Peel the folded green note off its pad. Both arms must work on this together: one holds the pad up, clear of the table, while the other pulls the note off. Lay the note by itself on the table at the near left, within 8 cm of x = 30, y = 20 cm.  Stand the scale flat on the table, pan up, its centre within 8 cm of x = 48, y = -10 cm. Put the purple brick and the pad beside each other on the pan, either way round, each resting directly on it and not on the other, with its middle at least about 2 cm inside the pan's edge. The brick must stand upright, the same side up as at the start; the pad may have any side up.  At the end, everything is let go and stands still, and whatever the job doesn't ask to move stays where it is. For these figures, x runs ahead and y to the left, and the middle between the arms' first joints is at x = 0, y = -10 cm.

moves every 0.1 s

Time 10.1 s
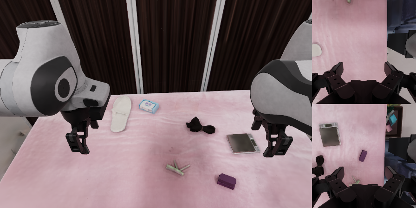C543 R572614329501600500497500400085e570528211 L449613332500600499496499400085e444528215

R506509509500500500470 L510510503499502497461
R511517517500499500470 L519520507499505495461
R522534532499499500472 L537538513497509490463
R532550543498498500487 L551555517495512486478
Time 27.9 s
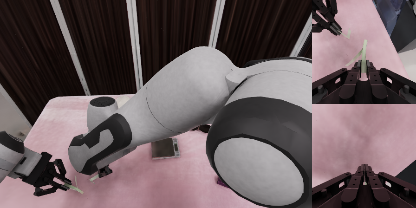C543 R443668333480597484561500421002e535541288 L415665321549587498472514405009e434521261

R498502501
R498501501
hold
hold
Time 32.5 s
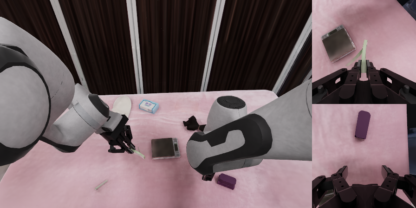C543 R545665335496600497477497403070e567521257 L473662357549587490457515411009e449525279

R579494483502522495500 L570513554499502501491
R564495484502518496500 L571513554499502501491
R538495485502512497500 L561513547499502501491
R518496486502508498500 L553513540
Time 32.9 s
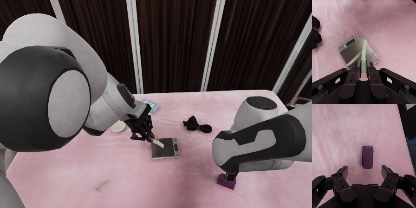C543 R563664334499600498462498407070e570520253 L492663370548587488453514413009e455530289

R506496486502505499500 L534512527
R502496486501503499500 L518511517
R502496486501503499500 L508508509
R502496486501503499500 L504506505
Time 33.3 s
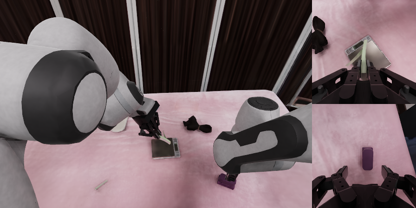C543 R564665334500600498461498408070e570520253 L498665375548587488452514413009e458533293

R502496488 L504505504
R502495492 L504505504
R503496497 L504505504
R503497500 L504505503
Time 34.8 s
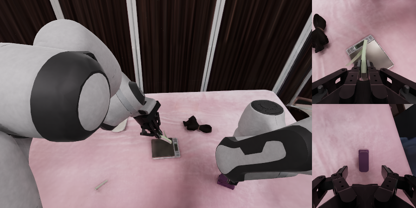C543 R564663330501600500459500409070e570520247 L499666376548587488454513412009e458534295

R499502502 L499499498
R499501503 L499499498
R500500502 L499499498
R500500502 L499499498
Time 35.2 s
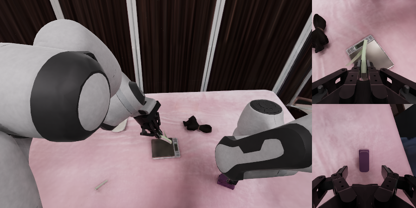C543 R564664331501600499459500409070e570520249 L499666376548587488454513412009e458534295

L499499498
L499499498
L499499498
L499499498
R500510500 L499506499
R500521500 L499512500
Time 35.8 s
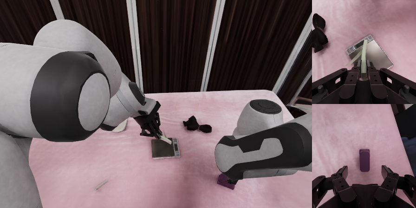C543 R564664331500600500459500409070e570520251 L499666376548587488454513412009e458534295

R500531500 L500517500
R500537498 L501522501
R500535497 L502523503
R501529497 L503522504
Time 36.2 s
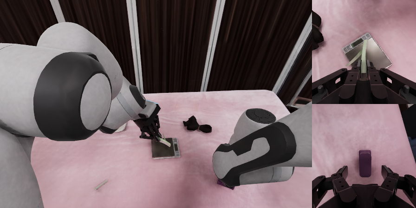C543 R564673331500600500459500409070e569521261 L498670374546588488454512412009e459535296

R501520499 L503520505
R501513501 L504517506
R501506502 L504512507501499497491
R501502503 L505509508501499497491
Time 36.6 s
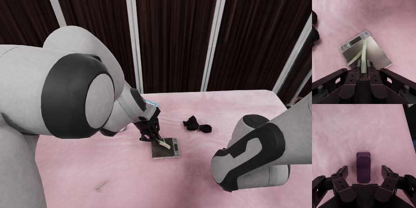C543 R564678331500600499460499408070e569522267 L498673374546588487454512412009e459536297

R502499502 L505508508501500497491
R502499502 L505507507
R502499501 L505507507
R502499501 L504507507
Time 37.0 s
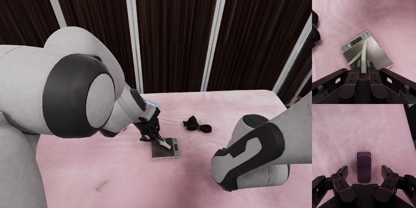C543 R564678331500600499460499408070e569523267 L498673374547587488454513412009e459537298

R502499501 L503506507
L502504505
R501499500501501500460 L501501503500500500533
R500499500501500500460 L501499501500500500533
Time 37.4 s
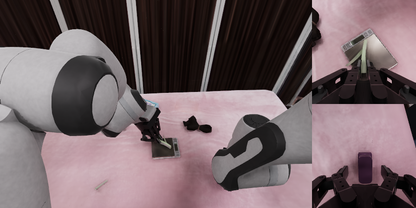C543 R564678331500600500459500409069e569523267 L499675376548587488454513412009e459538300

R500499499500500500460 L500497499500500500533
R500499498500500500460 L500497498500500500521
R500499498500500500462 L500497498500500500509
R500500498500500500473 L500497498
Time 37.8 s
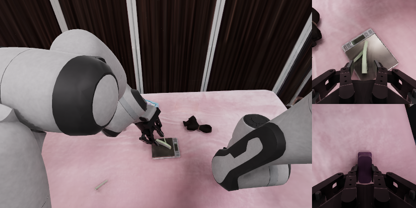C543 R564677332500600500459500409024e569523267 L499675377548587488454514412042e459538300

R500500498500500500476 L493486499
R500500498500500500476 L486475500
R498486499500500500476 L469462500
R496472500 L454452496
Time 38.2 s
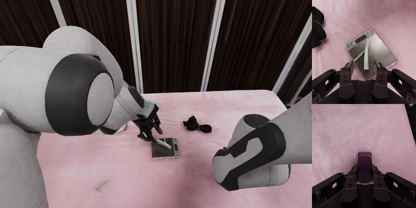C543 R564677331500600500459500409024e569522266 L496670378549586489454515412042e457537298

R482455508 L438451490
R469441516 L429455483
R450447527501502500490 L426461478
R435461533501503501490 L427465475
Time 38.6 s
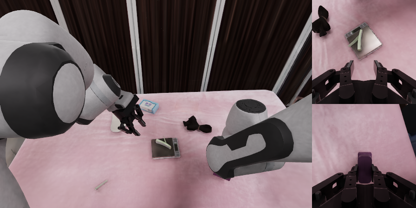C543 R557665337502600500458501409024e568521258 L476658378549586490455515412042e450531291

R426479535500503502490 L440472476
R422493536499504502490 L452477479
R422502537497504502490 L472486482
R423508540496504502490 L486493485498502502500
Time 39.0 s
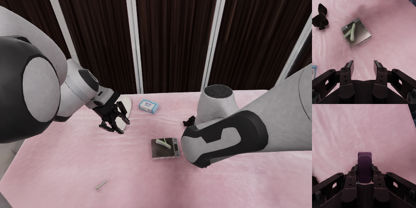C543 R536660346501600503454503411024e564521261 L462651376550586491456516412042e446528285

R424510543496503501490 L495497486498502502500
R425510545496503501490 L497499487498502502500
R424509545497503501490 L497499488498502502500
R424508544497503500490 L497499488498502502500
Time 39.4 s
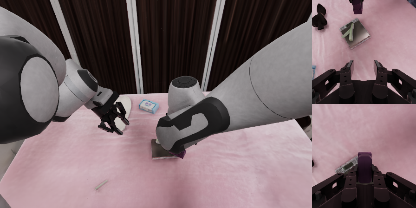C543 R515661357500600502451502413024e560526275 L462652375549586490455515412042e446528285

R434507538497502500490 L498498490
R444506532497502500490 L499497493
R464505522 L499497496
R480503513 L499498498
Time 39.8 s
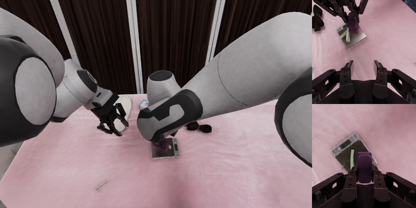C543 R500662365499600501449500414024e555531285 L461651372548587488453514413042e446527284

R491502506
R495500503
R496498501
R496498501
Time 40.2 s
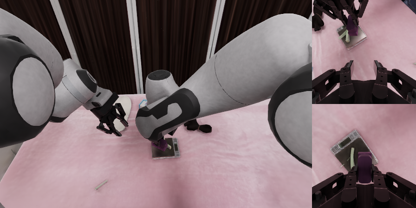C543 R499663366499600500449500414024e554532287 L461651372548587488454514412042e446527283

R496499502
R496500501
R497501501
R499502501
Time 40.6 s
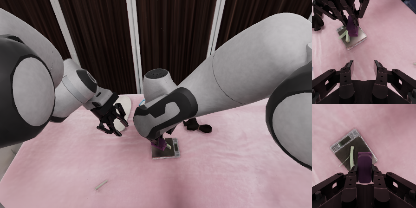C543 R498662366500600500449500414024e554532287 L461651372548587488454514412042e446527283

R500502501
hold
hold
hold
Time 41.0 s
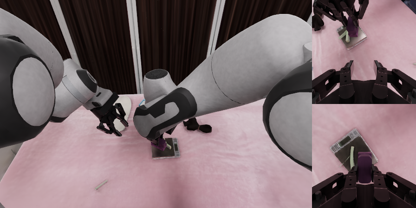C543 R498663367500600499449500414024e553533287 L461651372548587488454513412042e446527283

hold
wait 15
R501508499
R502517499500501500490
R502524499
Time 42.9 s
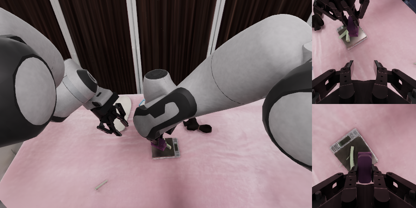C543 R498663367500600499449499414024e553533288 L461651372548587488454513412042e446527284

R502529500
R502529501
R502526501
R502520501
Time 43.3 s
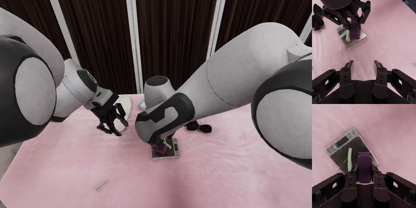C543 R498670366500600499449499414024e552535291 L461651372548587488454513412042e446527284

R502516502
R501511502
R501508502
R501506502
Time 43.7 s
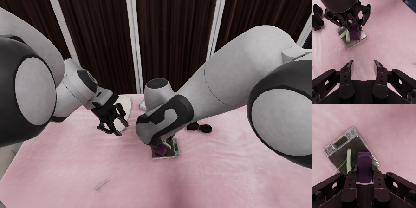C543 R498672366500600498449499414024e552536292 L461651372548587488454513412042e446527284

R501506502
R502506502
R502506502
R501505501
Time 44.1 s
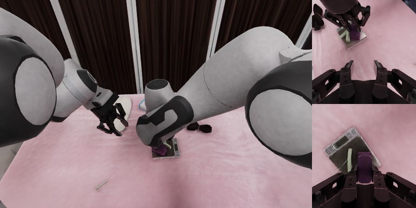C543 R498673367500600499449500414024e552537292 L461651372548587488454513412042e446527284

R501503500
R500501499500500500518
R500499500500500500518
R500498500500500500518
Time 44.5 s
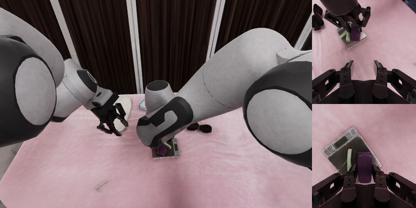C543 R499673367500600499448500414031e551537293 L461651372548587488454513412042e446527284

R500498500500500500511
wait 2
R501484499
R502471499
R512452496
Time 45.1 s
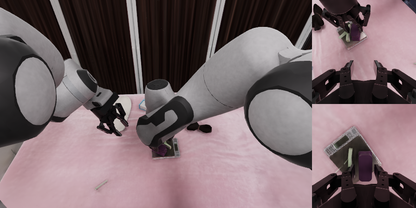C543 R499671367500600500448500414042e552536291 L461651372548587488454513412042e446527284

R522437492
R528436488
R530443483
R523463481
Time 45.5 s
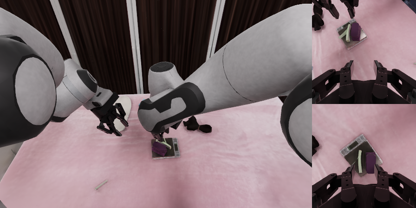C543 R505655369502600502447503415042e556530282 L461651372548587488454513412042e446527284

R515481481497498502500
R507494484497498502500
R502500486496498502500
R501500489496498502500
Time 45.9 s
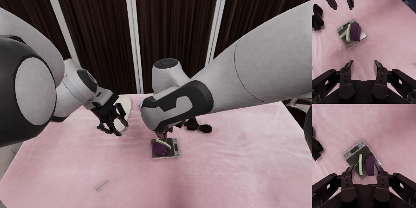C543 R507652366502600502447503415042e557527278 L461651372548587488454513412042e446527284

R500498491497498503500
R501497493498498502500
R502497495
R502496496
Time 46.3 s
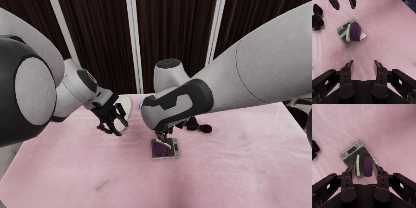C543 R507653365500600500448500414042e558527278 L461651372548587488454513412042e446527284

R501496497
R501497498
R500498499
hold
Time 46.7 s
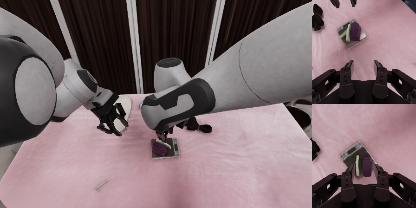C543 R507652364500600500449500414042e558527277 L461651372548587488454513412042e446527284

hold
hold
hold
hold
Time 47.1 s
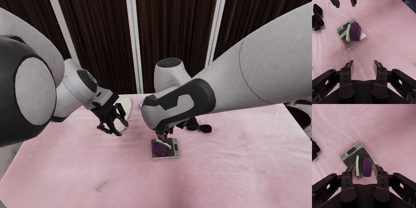C543 R507651364500600500449500414042e558527277 L461651372548587488454513412042e446527284

hold
hold
hold
hold
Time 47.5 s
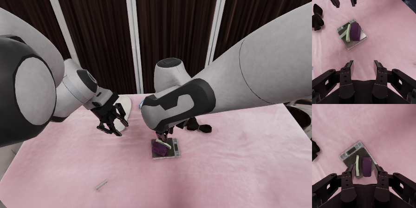C543 R507651364500600500449500414042e558527277 L461651372548587488454513412042e446527284

hold
hold
hold
hold
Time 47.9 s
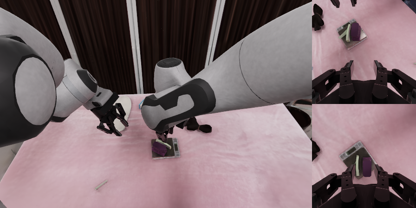C543 R507651364500600500449500414042e558527277 L461651372548587488454513412042e446527284

done
